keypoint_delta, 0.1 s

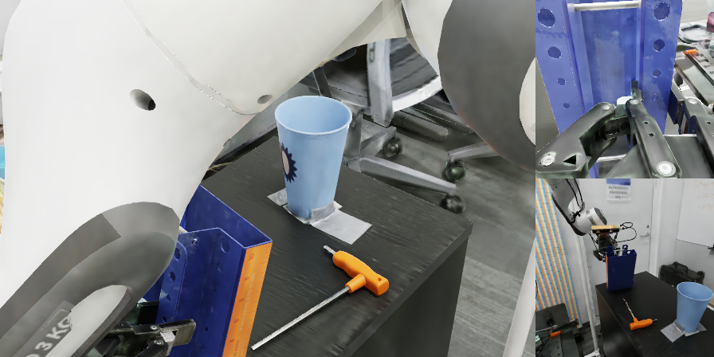R -82 487 489, 74 38 55, 59 2 -81, 27. Camera 614, 0 57 82, 100 0 0

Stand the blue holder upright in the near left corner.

R498513502525483476493481519
